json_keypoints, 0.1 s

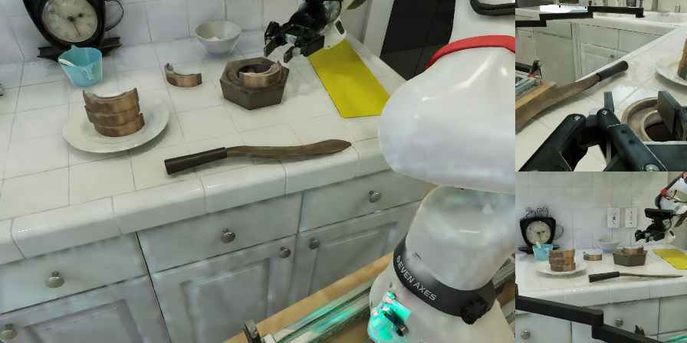R 519 -66 324, -45 88 -14, 89 46 0, 46. Camera -130 374 714, 62 -38 -69, -51 -86 1
{"arm": {"points": [573.8, -171.6, 340.3, 489.9, -81.0, 324.0, 548.9, -50.7, 324.0]}}

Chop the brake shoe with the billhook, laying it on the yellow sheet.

{"arm": {"points": [573.0, -169.7, 340.3, 489.5, -78.8, 323.9, 548.7, -48.6, 324.0]}}
